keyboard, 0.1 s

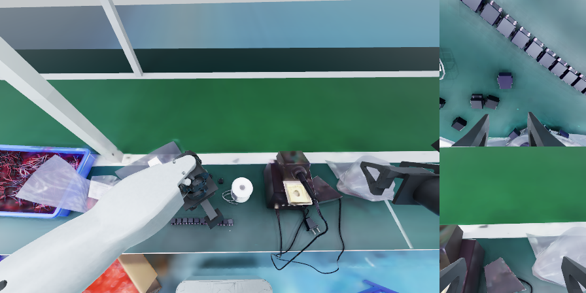R 382 348 168, 1 56 83, 100 1 -2, 89. L -64 536 147, 0 100 1, -82 0 -57, 35. Camera 605, 0 84 54, 100 0 0

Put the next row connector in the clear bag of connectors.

L> d3 f4 z2
